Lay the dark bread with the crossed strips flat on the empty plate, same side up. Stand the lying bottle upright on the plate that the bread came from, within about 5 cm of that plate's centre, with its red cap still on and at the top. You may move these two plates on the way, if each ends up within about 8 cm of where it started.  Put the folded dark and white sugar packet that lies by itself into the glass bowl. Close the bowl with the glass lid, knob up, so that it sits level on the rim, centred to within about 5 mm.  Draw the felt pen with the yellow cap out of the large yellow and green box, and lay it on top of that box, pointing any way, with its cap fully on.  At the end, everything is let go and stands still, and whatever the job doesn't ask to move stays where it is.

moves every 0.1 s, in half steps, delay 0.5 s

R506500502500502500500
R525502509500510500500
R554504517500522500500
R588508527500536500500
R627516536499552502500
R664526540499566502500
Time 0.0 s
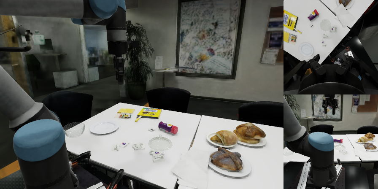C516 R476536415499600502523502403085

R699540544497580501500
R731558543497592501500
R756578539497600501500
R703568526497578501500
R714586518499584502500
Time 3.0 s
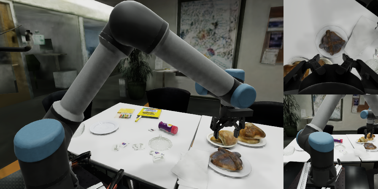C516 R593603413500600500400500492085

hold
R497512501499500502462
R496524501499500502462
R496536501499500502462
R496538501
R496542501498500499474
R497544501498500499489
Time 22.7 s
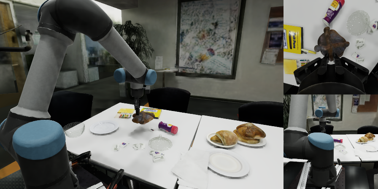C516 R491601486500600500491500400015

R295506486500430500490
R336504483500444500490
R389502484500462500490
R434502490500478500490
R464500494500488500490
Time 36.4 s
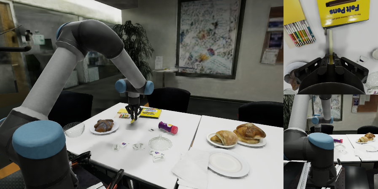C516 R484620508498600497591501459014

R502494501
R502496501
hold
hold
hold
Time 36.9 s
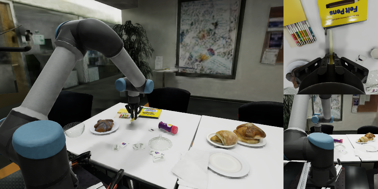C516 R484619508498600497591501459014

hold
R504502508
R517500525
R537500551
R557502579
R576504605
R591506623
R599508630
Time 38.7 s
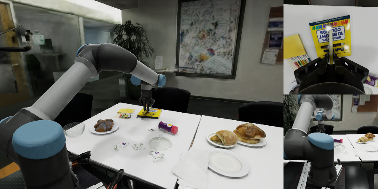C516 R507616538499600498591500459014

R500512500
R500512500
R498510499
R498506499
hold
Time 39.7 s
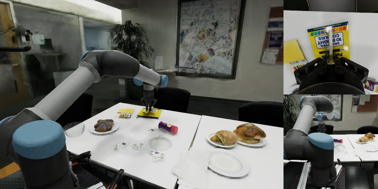C516 R510618541498600498591500459014

R500520500
R500522500
R498520499
R498516499
R499510497
R499508497498500499520
R499506497498500499520
R498504499498500499520
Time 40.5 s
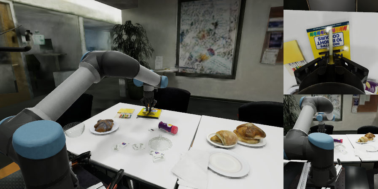C516 R510620542499600498591500459014

R498504499500500500520
R498502499500500500515
hold
hold
hold
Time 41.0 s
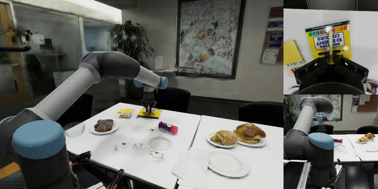C516 R510621542499600498591500459017

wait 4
R499484502500500500517
R501472503500500500517
R501460503500500500517
R501450503500500500517
R501442503502500501506
R503452503
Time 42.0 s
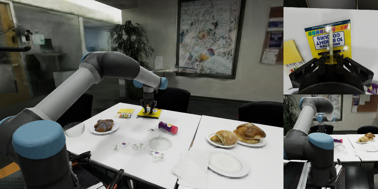C516 R510622541499600497591500459034

R503462503
R503472503
R505478504
R505482504
R505484504
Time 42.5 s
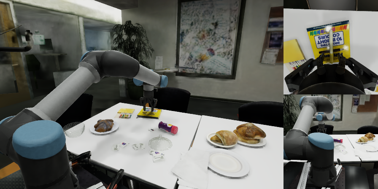C516 R509618541498600497591500459051

R505486504
R504490501
R502494501
hold
hold
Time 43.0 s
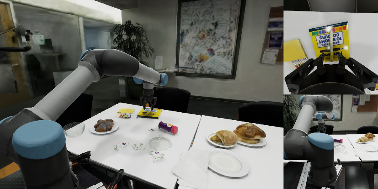C516 R509616541498600497591501459051

hold
hold
R500504500
hold
hold
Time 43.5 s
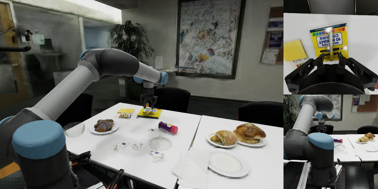C516 R510614542498600498591501459051

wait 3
R502502494
R507502479498504499500
R515498457501510498500
R523494428501516498500
R529488398501524498500
R532484371501530498500
R529484345501534498500
R522484323503538499500
R510486308503540499500
R498488300503540499500
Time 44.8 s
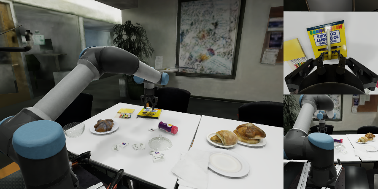C516 R511614537499600498590500456051

R487490301503538499500
R477492310503536499500
R471494329501532498500
R470496356501526498500
R474498393501520498500
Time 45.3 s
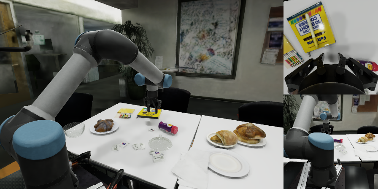C516 R515612514499600498581500441051

R480498430501514498500
R487498457501508498500
R493496477
R496496488
R498496493
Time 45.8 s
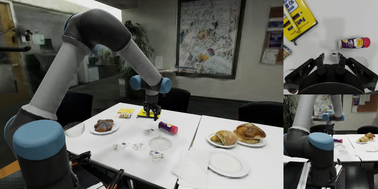C516 R513612488499600499569500428051

R499496496
hold
hold
hold
hold
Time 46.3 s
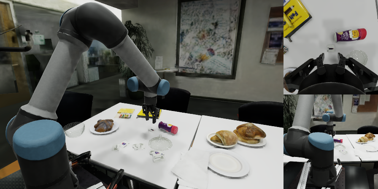C516 R511612481500600500566500425051

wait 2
R499514502
R499526502
R499538502500502500500
R497544501
R496550501499504502500
R496552501
R494556500
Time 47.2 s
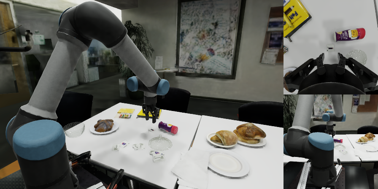C516 R511611480500600500566500425051

R494550500
R494552500
R494552500
R494548500499502502500
R494540500
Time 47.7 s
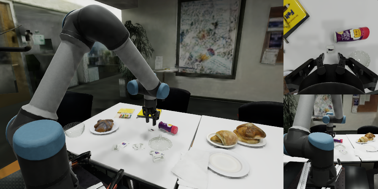C516 R511616481501600500565500424051

R494534500
R494526500
R494520498
R494516498
R494514498
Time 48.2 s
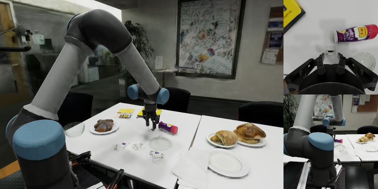C516 R511622481500600500564500423051

R496512501499500502460
R496512501499500502460
R496510501499500502460
R496506501
R497504501500500500461
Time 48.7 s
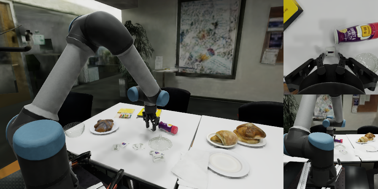C516 R511625481500600500564500423051

R498502499500500500464
R498502499500500500464
R498502499500500500464
hold
hold
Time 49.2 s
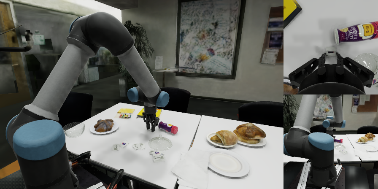C516 R510626481500600500563500423036

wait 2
R498490499
R498478499
R498466499
R498456499
R500446500
R501444503
R503440503
R505438504
R505438504
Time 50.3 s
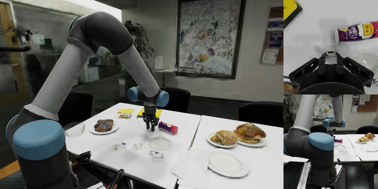C516 R510625481499600500563500423035

R505436504
R505436504
R505438504
R505450504
R505460504
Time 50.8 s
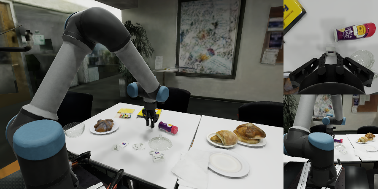C516 R510619480499600499563500423035

R505472504
R505478504
R505482504
R505484504
R503484503
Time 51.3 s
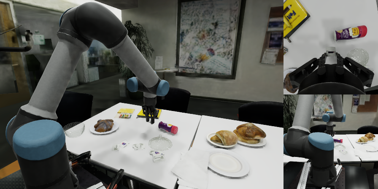C516 R510612480499600499563500423035

R503488503
R501492503
R502498501
hold
hold
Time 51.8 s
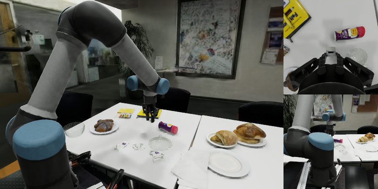C516 R510610481499600500563500423035

R498504499
R498504499
R498504499
R498504499
R498504499
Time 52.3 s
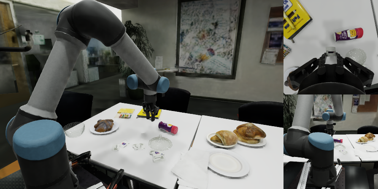C516 R510608481500600500563500423035

R499504497
R499504497
R481504506498496499490
R429502522497490501490
R351500543497482501490
R261498560500472500490
R287494551500476500490
R225490546500468500490
R291490529500476500490
R229490518500468500490
R290490507502476501490
R228490490503468499490
R291490486503476499490
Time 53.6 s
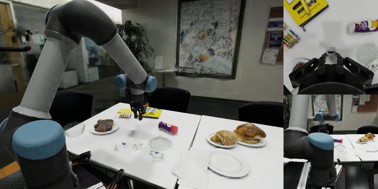C516 R491609487500600499570500428035

R239490464502468501490
R301490469502476501490
R265492445500470500490
R256492427500468500490
R304492436500474500490
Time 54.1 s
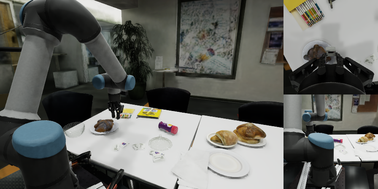C516 R455609490500600499579500439035

R319492430502476501490
R362492441502482501490
R405494456502488501490
R442494473502492501490
R469494485
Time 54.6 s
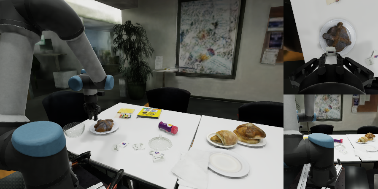C516 R420608485500600499588500452035

R485494495
R492494497
R496494499
R498494499
R500496500
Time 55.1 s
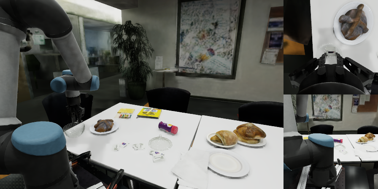C516 R397608476500600499592500462035

hold
hold
hold
hold
hold
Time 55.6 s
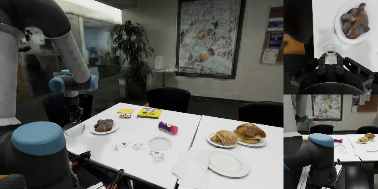C516 R396607475500600500593500462035

R495504490
R490506480
R485510471
R484520473
R488530479
R492530487
R494536492
R496542494
R497540497
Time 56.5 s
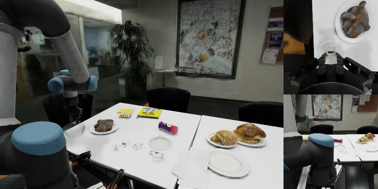C516 R395608473500600500593500462035

R497544497
R499548497
R499542497
R499546497
R499548496
